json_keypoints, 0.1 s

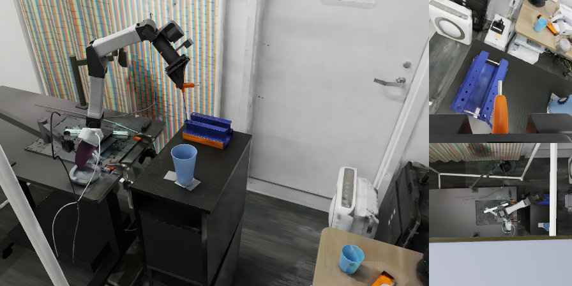R 383 129 244, 66 1 -75, 32 -91 27, 17. Camera 982 -1000 872, -30 76 -58, 93 38 2
{"arm": {"points": [303.2, 127.8, 333.6, 376.9, 145.6, 238.7, 388.7, 112.1, 248.8]}}

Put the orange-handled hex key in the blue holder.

{"arm": {"points": [303.6, 128.1, 326.7, 380.5, 138.3, 234.6, 386.8, 120.1, 240.1]}}
